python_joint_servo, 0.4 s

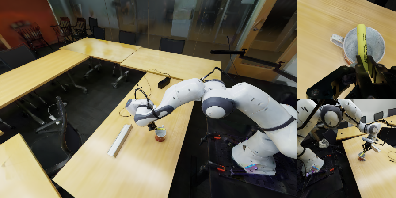R joints -7 63 4 -69 -14 99 -14, 596 -85 131, -52 -14 -84, -25 97 0, 14. Camera 494 433 978, 21 -68 -70, -96 -28 -1
arm.servo_j([-0.120, 1.093, 0.070, -1.203, -0.236, 1.731, -0.247])
arm.gripper.move(0.014)

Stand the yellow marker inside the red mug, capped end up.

arm.servo_j([-0.242, 0.658, 0.127, -1.884, -0.211, 2.333, -0.249])
arm.gripper.move(0.000)
